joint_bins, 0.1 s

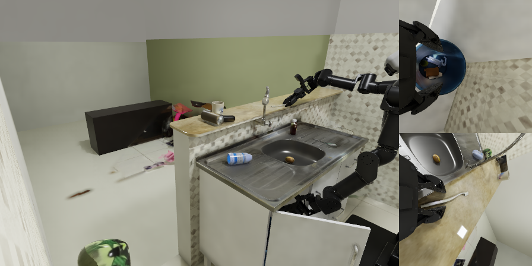R joints -83 -16 56 -42 -30 42 49, 738 -83 904, 45 60 -67, 80 -60 0, 43. L joints -5 19 1 -32 30 -10 -3, 368 510 393, 68 30 -67, 39 -92 -1, 92. Camera -187 1546 1346, 72 -60 -36, -64 -77 0

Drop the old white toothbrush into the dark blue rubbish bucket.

128 128 128 129 128 127 128 115 128 128 128 128 128 128 128 255
